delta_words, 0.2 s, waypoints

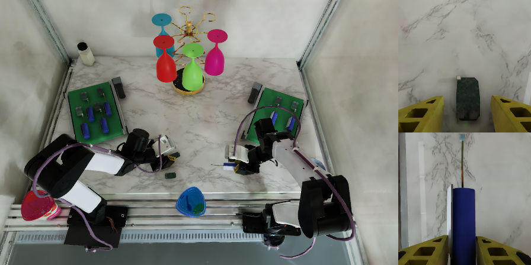R 166 877 357, -49 87 2, 5 1 100, 22. L -83 921 421, 73 60 33, 41 -1 -91, 41. Camera 946, 3 87 49, 100 -3 0

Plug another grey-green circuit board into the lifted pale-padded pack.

R down 1 away 1 tipaway 0 close 22 L left 1 down 16 away 1 ccw 1 open 1
